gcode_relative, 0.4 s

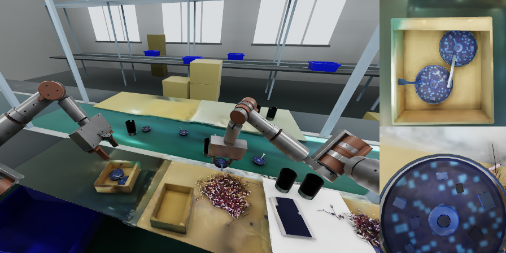R 676 -149 105, 27 5 -96, -13 -99 -9, 66. L 653 337 189, -3 -42 -91, -100 6 0, 71. Base. Camera 146 0 618, 85 0 -52, 0 -100 0

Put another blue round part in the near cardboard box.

T1 G91 G1 X-91.0 Y151.1 Z-3.1 A-4.1 B-3.2 C0.5 S63.1
T2 G91 G1 X0.0 Y0.0 Z0.0 A0.0 B0.0 C0.0 S72.0
M100 (base) 0.0 0.0 0.2
